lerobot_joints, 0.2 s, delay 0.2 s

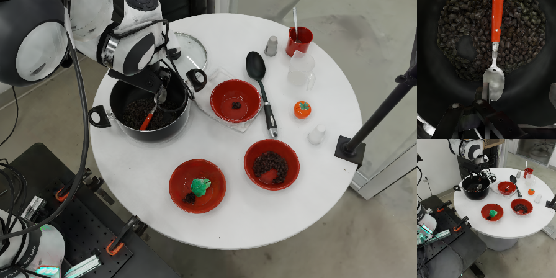R joints -8 31 20 -128 -5 157 -6, 519 154 125, -4 14 -99, -35 92 15, 71. Camera 181 -385 950, 35 30 -89, 65 -76 0
{"j1.pos": -7.7, "j2.pos": 31.1, "j3.pos": 20.3, "j4.pos": -127.5, "j5.pos": -5.0, "j6.pos": 156.8, "j7.pos": -5.8, "grip.pos": 80}

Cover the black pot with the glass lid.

{"j1.pos": -0.2, "j2.pos": 36.9, "j3.pos": 15.9, "j4.pos": -112.9, "j5.pos": -7.3, "j6.pos": 148.2, "j7.pos": -0.7, "grip.pos": 80}
